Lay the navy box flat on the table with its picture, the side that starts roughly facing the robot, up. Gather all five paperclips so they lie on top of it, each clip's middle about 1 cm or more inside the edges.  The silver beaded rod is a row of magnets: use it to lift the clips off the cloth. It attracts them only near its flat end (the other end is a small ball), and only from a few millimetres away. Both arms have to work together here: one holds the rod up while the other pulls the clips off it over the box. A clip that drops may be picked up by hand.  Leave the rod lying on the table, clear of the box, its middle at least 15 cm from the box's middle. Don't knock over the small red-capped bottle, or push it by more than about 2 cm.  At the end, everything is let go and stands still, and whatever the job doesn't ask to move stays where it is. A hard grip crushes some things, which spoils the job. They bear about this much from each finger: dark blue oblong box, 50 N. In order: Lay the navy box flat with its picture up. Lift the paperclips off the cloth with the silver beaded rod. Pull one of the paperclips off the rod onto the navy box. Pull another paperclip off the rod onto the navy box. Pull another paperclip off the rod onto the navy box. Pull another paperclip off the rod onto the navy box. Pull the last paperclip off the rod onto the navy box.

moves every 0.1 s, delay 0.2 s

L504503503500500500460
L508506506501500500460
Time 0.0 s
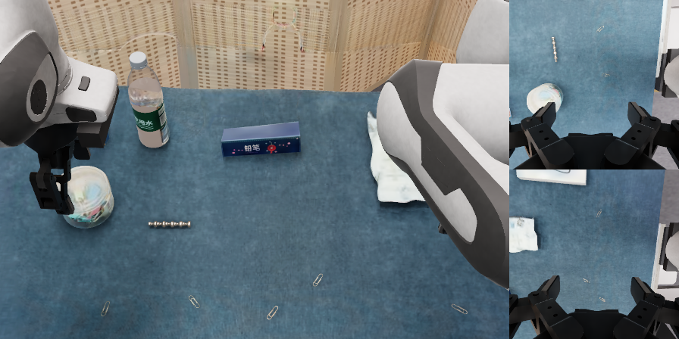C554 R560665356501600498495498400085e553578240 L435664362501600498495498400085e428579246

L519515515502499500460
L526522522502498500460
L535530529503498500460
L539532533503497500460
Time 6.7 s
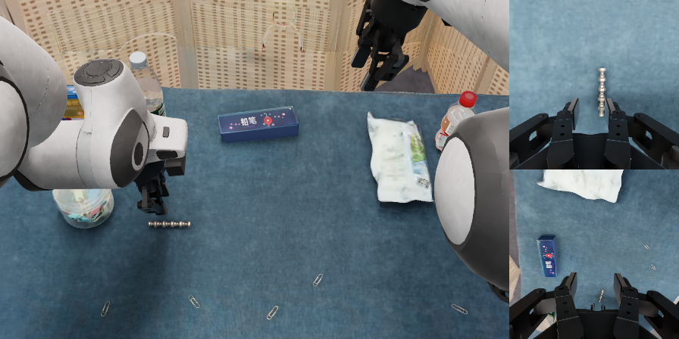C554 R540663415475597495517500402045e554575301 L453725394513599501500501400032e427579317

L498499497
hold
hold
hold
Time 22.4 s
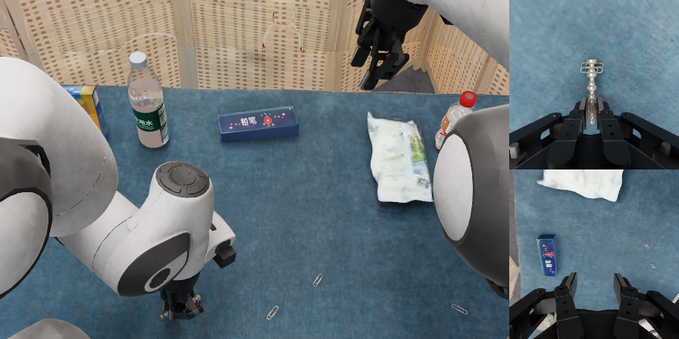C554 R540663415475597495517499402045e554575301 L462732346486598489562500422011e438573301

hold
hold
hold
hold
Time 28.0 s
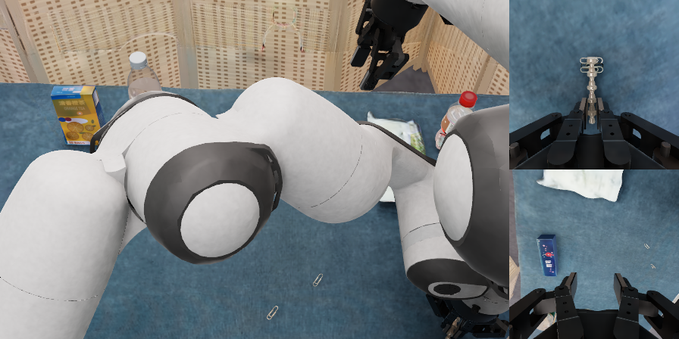C554 R540663415475597495517499402045e554575301 L579732340500600501582500443011e477607330

L457495518499525500490
L447499522500532500490
L442498525500536499490
L438496526500538499490
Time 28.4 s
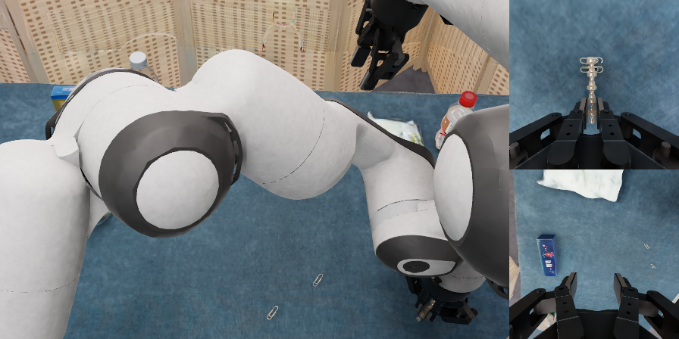C554 R540663415475597495517499402045e554575301 L563729348499600500557500418011e466600332

L438496526499538499490e459480499
L439497526499537500490e462482496
L440496525500537500490
L443497523500536500490
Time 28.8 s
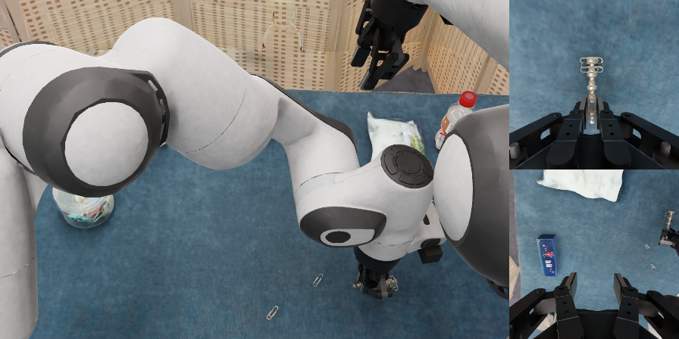C554 R540663415475597495517499402045e554575301 L541729359500600500511500401011e452595335

L446498523500534499490
L456498518500527500490
L465497514500521500490
L478497507500515500490
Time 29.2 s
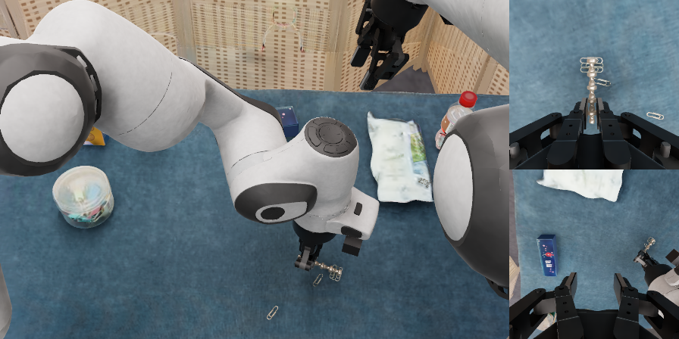C554 R540663415475597495517499402045e554575301 L519729370500600500461500408011e438591335

L486498504500509500490
L494498501500504500490e500496495
L498498499e504496495
L499498499
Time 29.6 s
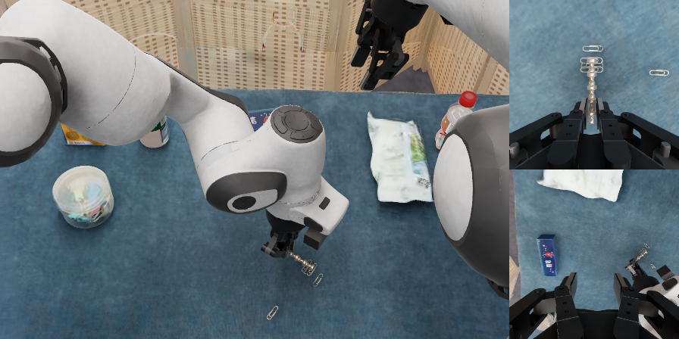C554 R540663415475597495517499402045e554575301 L510729374501600499444500417011e431590335

L498499499
L498499499
hold
hold
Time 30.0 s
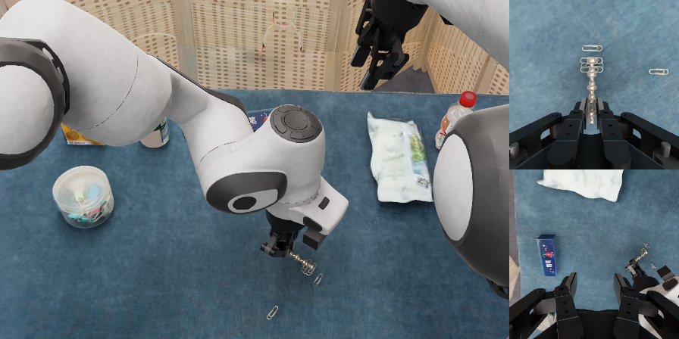C554 R540663415475597495517499402045e554575301 L510729374501600499444500417011e432590334

hold
hold
hold
hold
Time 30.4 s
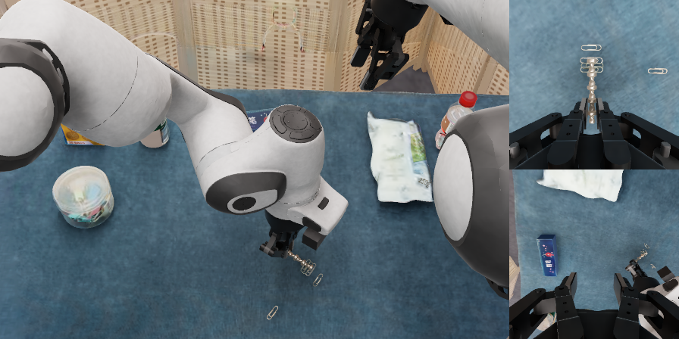C554 R540663415475597495517499402045e554575301 L510729373500600499444500417011e433590334

hold
L505502497
L511505493500499501490
L513510492
L511513495
L504513501
L501512502
L501508502
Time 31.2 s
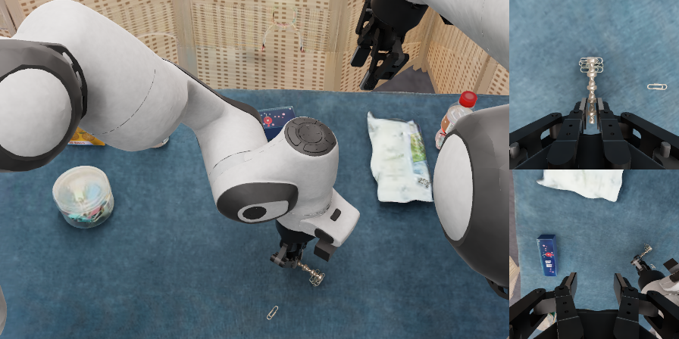C554 R540663415475597495517499402045e554575301 L514732370499600499445499417011e436591335

L502504501
L501501501
hold
hold
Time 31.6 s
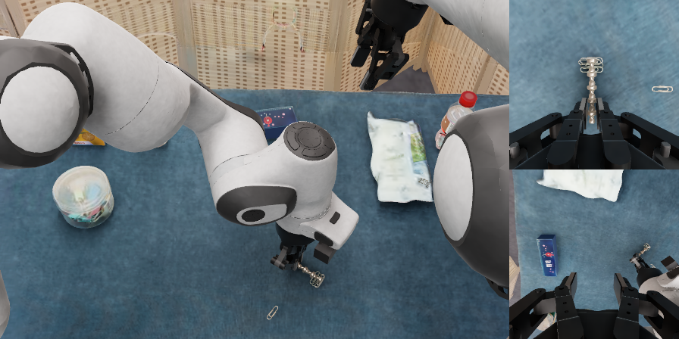C554 R540663415475597495517499402045e554575301 L514734370500600499445499417011e436593337

hold
hold
L500495500
L500489500
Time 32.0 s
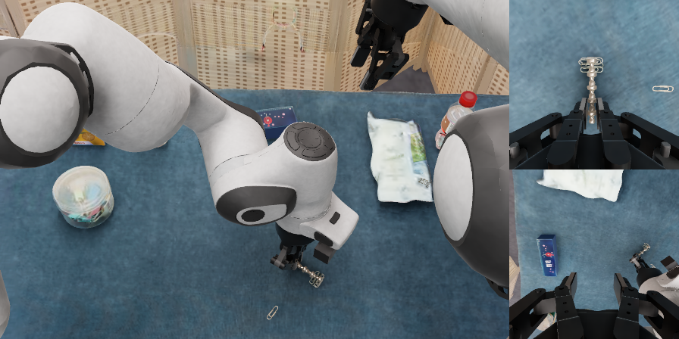C554 R540663415475597495517499402045e554575301 L514734370500600499445499417011e436592336

L492483496
L483481491
L467489481500502500490
L458496476
L454501474500502499490
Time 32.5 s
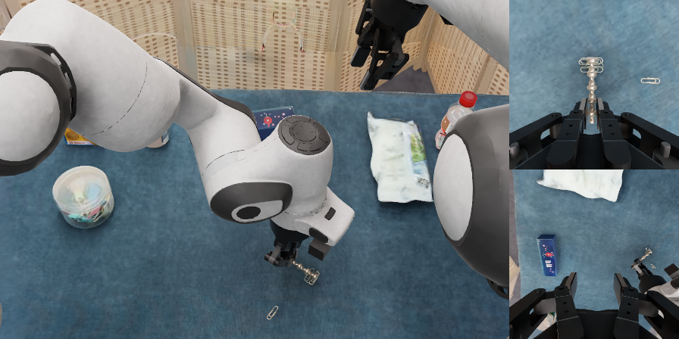C554 R540663415475597495517499402045e554575301 L510729369499600500444499417011e433588331

L458500477
L472498485500502499490
L483498490
L494498496e505495490
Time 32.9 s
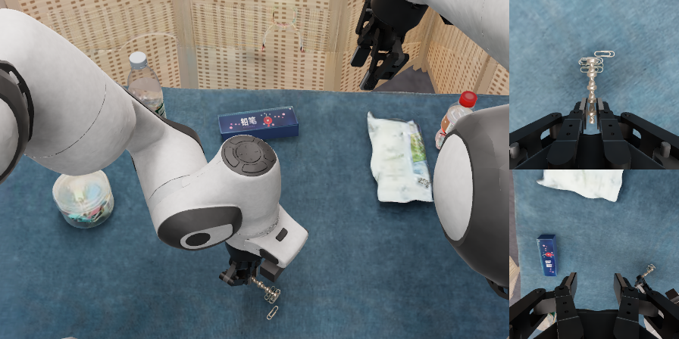C554 R540663415475597495517499402045e554575301 L493729360500600500442500419011e429581321

L497499498e506496493
hold
hold
hold
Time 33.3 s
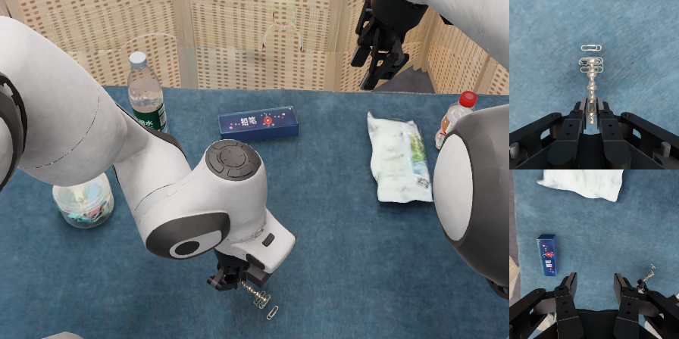C554 R540663415475597495517499402045e554575301 L490728358500600500441500419011e429579317

hold
hold
hold
hold
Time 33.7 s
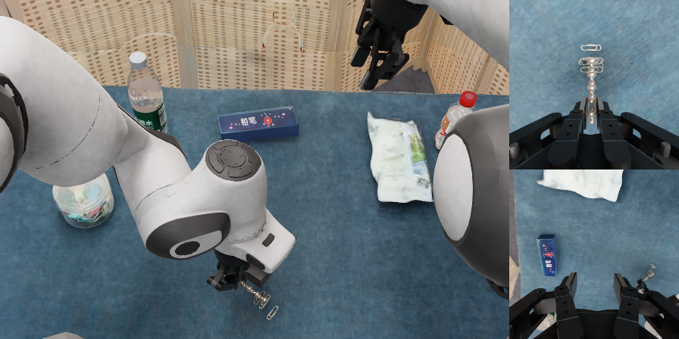C554 R540663415475597495517499402045e554575301 L490728358500600500441500419011e430578316

hold
L505502496
L511504493
L513508492
L511511495
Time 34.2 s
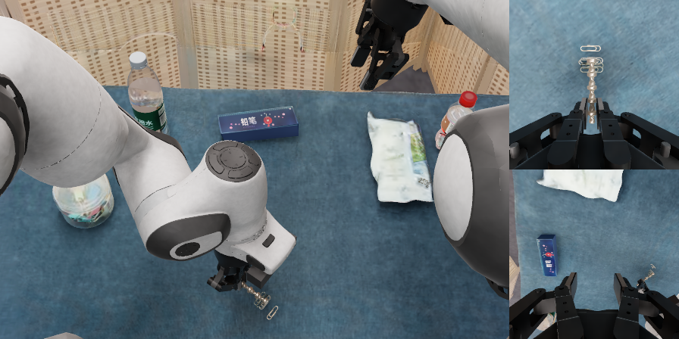C554 R540663415475597495517499402045e554575301 L491729357500600500441500419011e430579317

L504512499
L502512500
L500507501
L501503501
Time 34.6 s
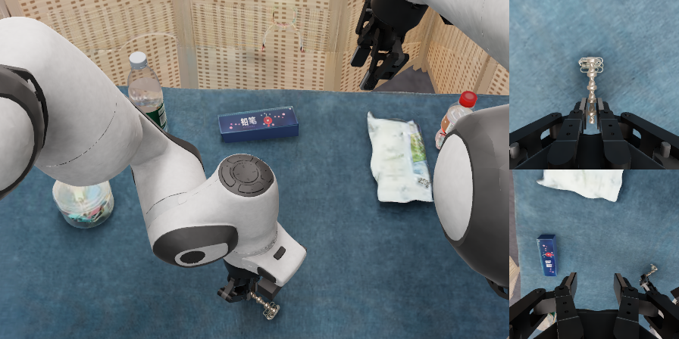C554 R540663415475597495517499402045e554575301 L494732355500600499441500419011e432581321

hold
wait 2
L501494501
L501488501
L498480509500498500490
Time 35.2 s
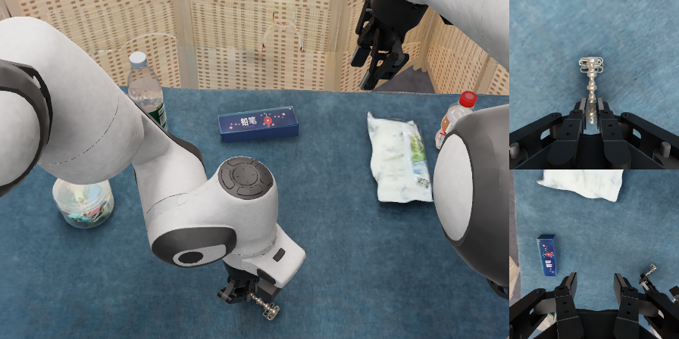C554 R540663415475597495517499402045e554575301 L494733355500600500441500419011e432581322

L495478515500496500490
R497505504 L494485533498492498490
R494510507500500501500 L493494545497489497490
R486523517500500504500 L493499558497486495490
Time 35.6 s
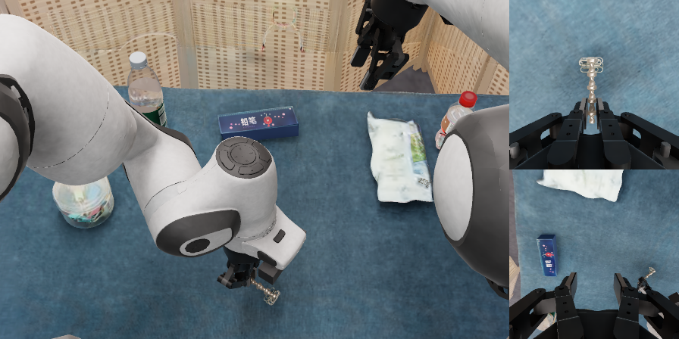C554 R540663415475597495518499402045e554575302 L493726361501600500446501416011e430579318

R479532524499500506500 L492500561497485495490
R473543532499500507500 L493497563498485496490
R470546536499500507500 L494497562498486496490e493519525
R469546537499500507500 L494498564498486495490e495520524
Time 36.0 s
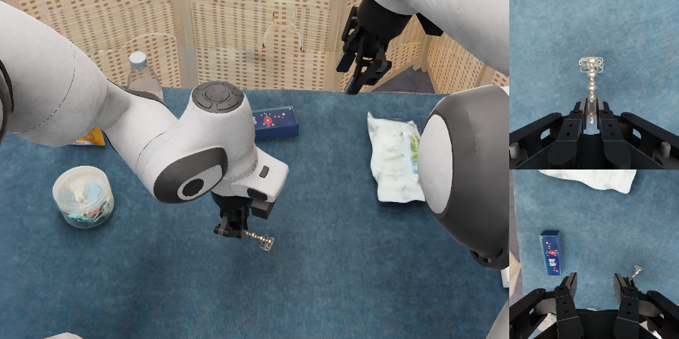C554 R534674422470595494517500402045e553579311 L490725384508600498464501407011e423585327

R470546537498500507500 L493499563498485495490
R469546537499500508500 L494498563498485495490
R469546537499500508500 L493498564499485495490
R471544535499500507500 L493498563500485495490
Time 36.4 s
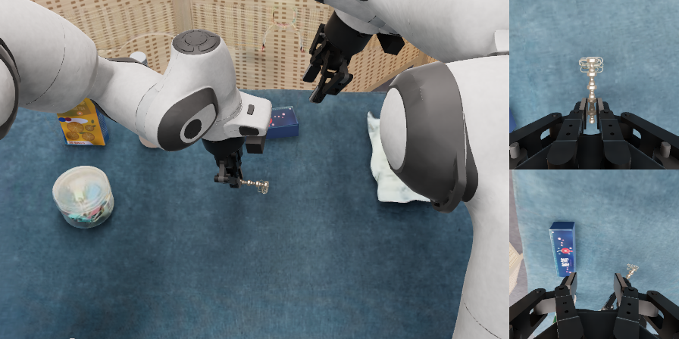C554 R521694437461592492517499402045e551593330 L487724411516599498486501401011e419594337

R472541534499500507500 L494498562500486495490
R473534523499500505500 L495499554499488496490
R475528511499500504500 L496499546499490497490
R480516502 L498499530499493498490e509514511
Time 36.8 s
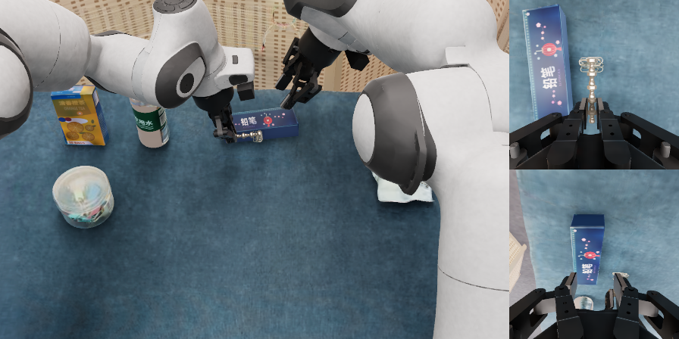C554 R510713450453588491517500402045e549610344 L484723436523597503508501400011e418604346

R485511500 L499499519500495498490e508507506
R494505500 L500500507
R498501501 L500500502
R500499501
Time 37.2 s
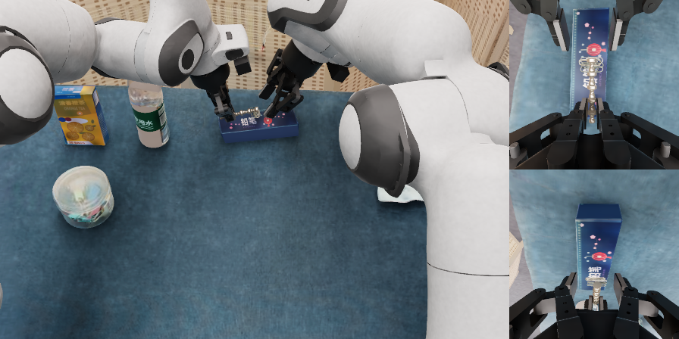C554 R503721451451587491518499402045e547618348 L484722448525597504518500402011e420610350

hold
hold
hold
hold
